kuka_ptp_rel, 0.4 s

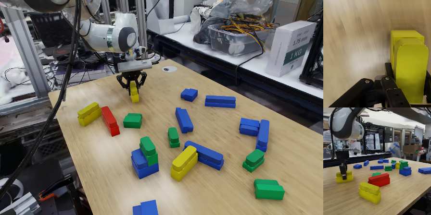R joints 29 47 9 -87 -7 133 -33, 568 418 31, -3 1 -100, -95 30 3, 32. Camera 222 -383 512, 44 71 -56, 83 -55 -5

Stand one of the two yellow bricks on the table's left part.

PTP_REL {A1 0.05, A2 0.11, A3 -0.07, A4 0.16, A5 -0.13, A6 -0.14, A7 -0.23}
GRIP(0.0)
